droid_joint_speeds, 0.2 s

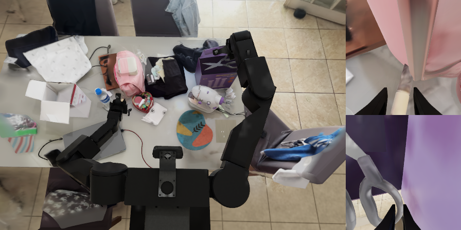R joints -93 22 92 -33 5 72 6, 672 -324 255, 37 -16 -92, 92 20 33, 9. L joints 20 -45 -50 91 48 31 -19, 489 304 18, 83 -1 -55, -9 -99 -11, 29. Camera 2 -17 1172, 32 0 -95, 2 -100 0

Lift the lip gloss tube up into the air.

[-0.01, 0.00, 0.01, 0.01, 0.00, -0.01, -0.02, 1.00, 0.00, 0.00, 0.00, 0.00, 0.00, 0.00, 0.00, 0.70]
